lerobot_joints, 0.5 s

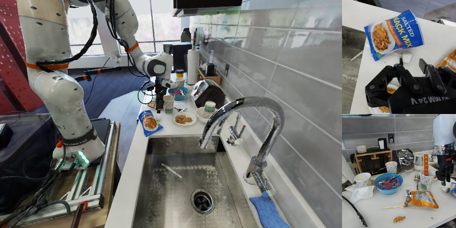R joints 39 16 -7 -136 6 137 24, 362 242 239, -25 -9 -96, -5 100 -8, 46. Camera 301 -528 715, 15 82 -55, 98 -21 -4
{"j1.pos": 39.2, "j2.pos": 16.0, "j3.pos": -6.7, "j4.pos": -136.0, "j5.pos": 6.1, "j6.pos": 137.4, "j7.pos": 24.5, "grip.pos": 52}

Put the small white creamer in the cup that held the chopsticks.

{"j1.pos": 39.4, "j2.pos": 16.0, "j3.pos": -6.7, "j4.pos": -136.0, "j5.pos": 6.3, "j6.pos": 136.9, "j7.pos": 24.4, "grip.pos": 52}
